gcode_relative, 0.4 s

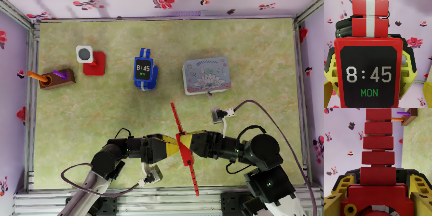R 277 -40 309, 25 95 -17, 3 -19 -98, 66. L 252 -20 296, 2 -99 16, 2 -16 -99, 92. Camera 307 20 862, 9 0 -100, -2 -100 0

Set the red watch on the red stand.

T1 G91 G1 X0.0 Y0.0 Z0.0 A0.0 B0.0 C0.0 S51.5
T2 G91 G1 X-0.8 Y-8.6 Z1.1 A0.0 B-0.1 C-1.2 S92.5
